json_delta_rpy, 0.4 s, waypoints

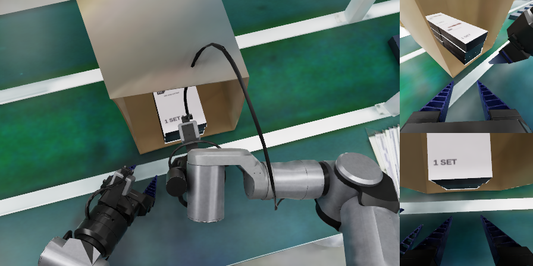R 391 -65 78, 43 -1 -90, -1 -100 1, 69. L 393 68 76, 66 -56 -50, -66 -76 -2, 59. Camera 183 -20 984, 29 -8 -95, -25 -97 0

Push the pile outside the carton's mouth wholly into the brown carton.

{"right": {"position": {"x": -14.3, "y": -0.3, "z": 24.5}, "rotation": {"roll": 0.6, "pitch": -2.5, "yaw": 0.4}}, "left": {"position": {"x": -13.6, "y": 3.1, "z": 27.4}, "rotation": {"roll": -0.5, "pitch": -1.2, "yaw": 0.0}, "grip": 0.58}}
